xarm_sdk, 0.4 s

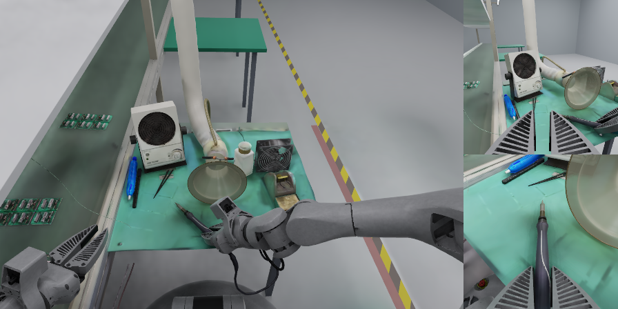R 522 1 20, 48 44 -76, 68 -73 0, 23. L 410 244 203, 91 -32 -27, -34 -94 0, 20. Camera 14 -24 816, 73 -5 -68, -4 -100 3
right.set_servo_cartesian([522.3, 1.1, 20.4, 179.7, -40.6, 43.3])
right.set_gripper_position(161)
left.set_servo_cartesian([409.9, 244.2, 202.9, -179.6, -74.6, -20.0])
left.set_gripper_position(145)

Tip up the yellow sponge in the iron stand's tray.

right.set_servo_cartesian([517.6, -12.4, 56.5, 176.3, -38.5, 49.1])
right.set_gripper_position(316)
left.set_servo_cartesian([409.9, 244.3, 202.9, -179.7, -74.6, -19.9])
left.set_gripper_position(154)
